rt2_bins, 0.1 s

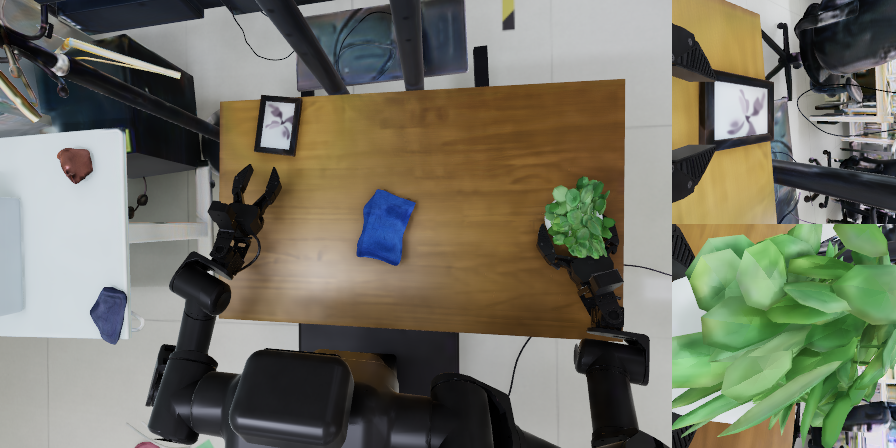R 341 -495 8, 89 29 -35, 31 -95 0, 108. L 443 233 81, 86 -12 -50, -13 -99 0, 61. Camera 310 -182 1126, 0 21 -98, 1 -98 -21

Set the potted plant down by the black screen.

0 129 129 128 128 128 128 1 128 128 128 128 128 128 113
